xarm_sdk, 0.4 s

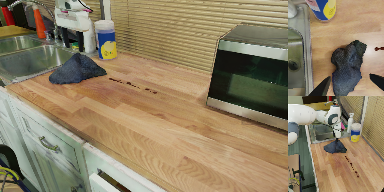R 548 308 135, 0 0 -100, -8 -100 0, 90. Camera 33 -436 387, 71 49 -51, 57 -82 1
arm.set_servo_cartesian([548.3, 307.9, 135.2, -179.9, 0.3, -4.6])
arm.set_gripper_position(850)

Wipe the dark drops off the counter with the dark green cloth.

arm.set_servo_cartesian([547.6, 309.6, 96.2, -179.9, 0.3, -5.1])
